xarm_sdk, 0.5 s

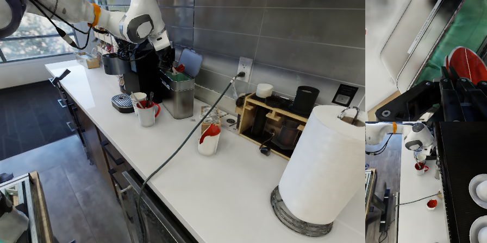R 777 171 253, 44 14 -89, 83 32 46, 5. Camera 249 -579 530, 53 66 -54, 78 -62 0
arm.set_servo_cartesian([776.7, 170.9, 253.4, 152.5, 1.8, 110.5])
arm.set_gripper_position(50)

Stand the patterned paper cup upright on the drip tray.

arm.set_servo_cartesian([782.6, 174.7, 244.5, 152.3, 2.9, 109.5])
arm.set_gripper_position(306)
